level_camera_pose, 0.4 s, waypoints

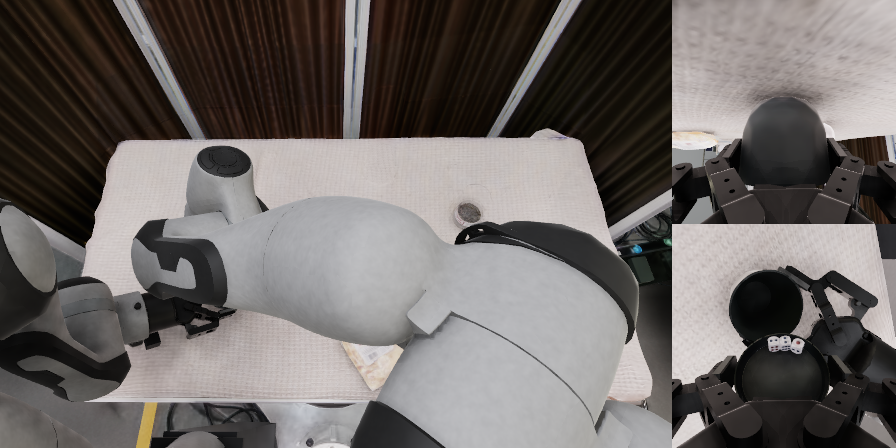R -252 767 243, -33 93 -18, -49 -33 -81, 79. L -225 834 219, 81 45 37, -42 0 91, 69. Camera 879, 1 91 41, 100 -1 0
R437692311467593482451467419079 L444708305581545537458500591069

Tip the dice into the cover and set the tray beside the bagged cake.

R444690306442579481481465408039 L444710304581547536459500591030
